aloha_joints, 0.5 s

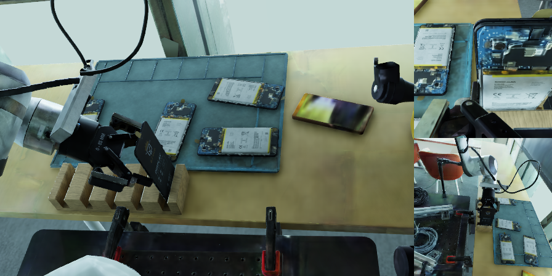R joints 47 37 -13 -120 -41 113 -24, 433 98 93, 2 -84 -54, -100 -2 0, 72. Camera -4 -198 714, 61 25 -75, 17 -97 -19
[0.826, 0.651, -0.222, -2.099, -0.712, 1.979, -0.424, 0.81]

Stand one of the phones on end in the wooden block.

[0.825, 0.651, -0.218, -2.099, -0.715, 1.979, -0.424, 1.00]
